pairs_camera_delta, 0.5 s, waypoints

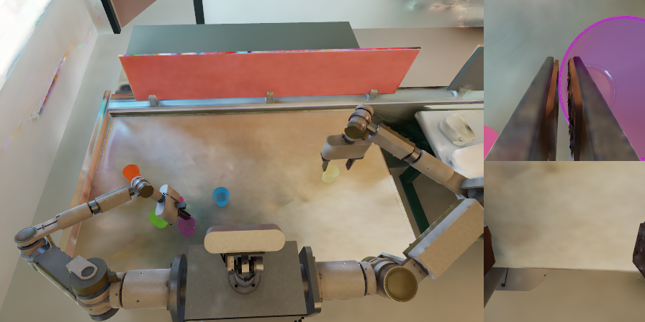R 356 20 1100, 0 54 84, 100 -7 4, 84. L -248 251 1312, 50 56 66, 3 75 -66, 4. Camera 1335, 1 -54 -84

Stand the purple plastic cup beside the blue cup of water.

R: position x=+0 y=+0 z=+0 rotation rx=+0.0 ry=-0.1 rz=-0.1 | L: position x=+12 y=-96 z=+34 rotation rx=+0.4 ry=-12.6 rz=-19.3 grip=-4
